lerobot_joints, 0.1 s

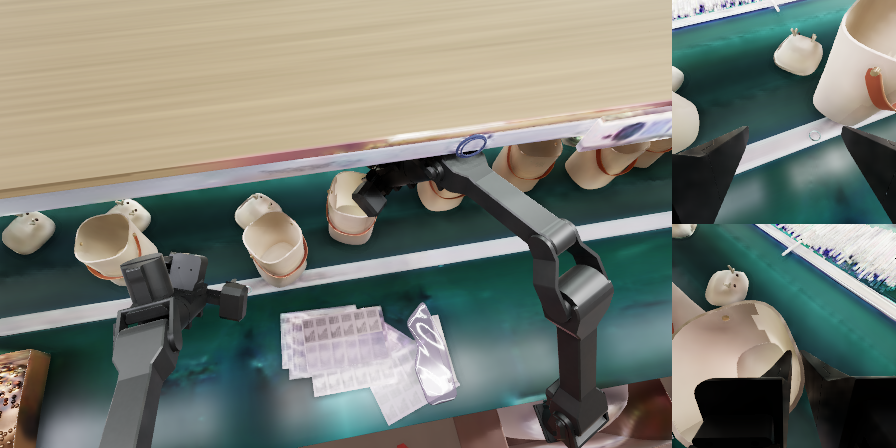R joints 24 125 114 -41 -14 -18, 503 -42 150, 45 46 -77, 72 -69 1, 6. L joints 6 76 45 -20 16 20, 347 298 113, 64 -21 -74, -34 -94 -2, 86. Camera 55 101 822, 46 -8 -88, -17 -99 0
{"right_j1.pos": 24.0, "right_j2.pos": 125.3, "right_j3.pos": 114.2, "right_j4.pos": -41.3, "right_j5.pos": -13.7, "right_j6.pos": -17.6, "right_grip.pos": 7, "left_j1.pos": 6.1, "left_j2.pos": 75.5, "left_j3.pos": 45.0, "left_j4.pos": -19.7, "left_j5.pos": 16.1, "left_j6.pos": 20.1, "left_grip.pos": 100}

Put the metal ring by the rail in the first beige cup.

{"right_j1.pos": 24.0, "right_j2.pos": 125.3, "right_j3.pos": 114.2, "right_j4.pos": -41.2, "right_j5.pos": -13.7, "right_j6.pos": -17.6, "right_grip.pos": 0, "left_j1.pos": 6.1, "left_j2.pos": 75.5, "left_j3.pos": 45.0, "left_j4.pos": -19.7, "left_j5.pos": 16.2, "left_j6.pos": 20.1, "left_grip.pos": 100}
